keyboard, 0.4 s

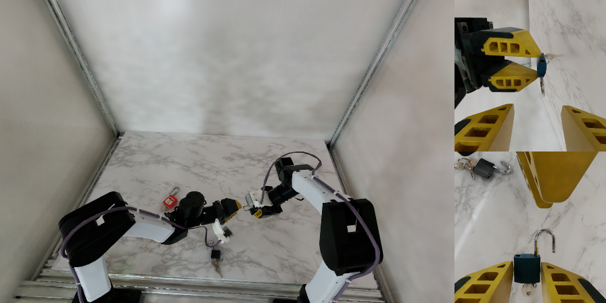R 118 722 370, -60 80 -6, -31 -16 94, 24. L 51 707 366, 90 28 34, -31 95 3, 40. Camera 825, 2 74 67, 100 -2 0

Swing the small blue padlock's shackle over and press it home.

R> x24 L> d1 r1 k1 x1
